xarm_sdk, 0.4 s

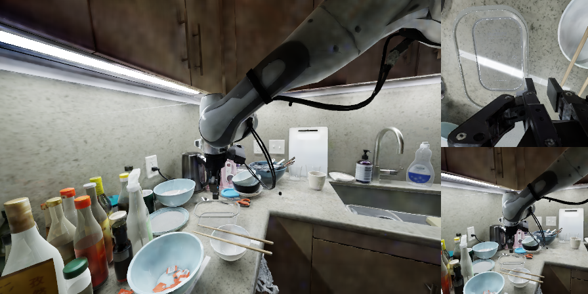R 694 114 318, 13 -7 -99, -72 68 -14, 21. Camera 261 405 571, 79 -59 -15, -60 -80 -5
arm.set_servo_cartesian([694.1, 114.2, 317.8, -172.0, 2.4, -133.4])
arm.set_gripper_position(204)

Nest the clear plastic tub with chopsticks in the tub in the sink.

arm.set_servo_cartesian([713.1, 109.3, 310.0, -171.0, 0.0, -130.4])
